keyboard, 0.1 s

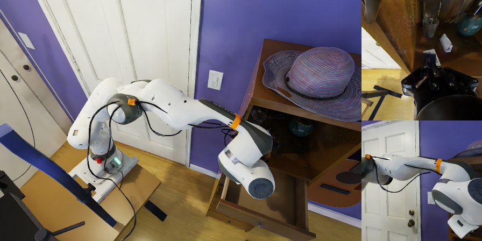R 310 746 448, 25 63 73, 95 0 -32, 12. Camera 404, 0 76 65, 100 0 0

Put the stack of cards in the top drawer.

> i1 z41
